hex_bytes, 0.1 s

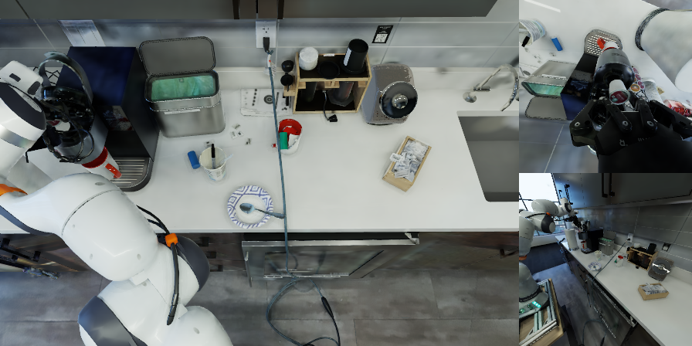R -532 707 509, -6 90 43, -98 3 -21, 49. Camera 1061, 0 89 45, 100 0 0

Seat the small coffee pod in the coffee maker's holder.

81A80483E800800800E52
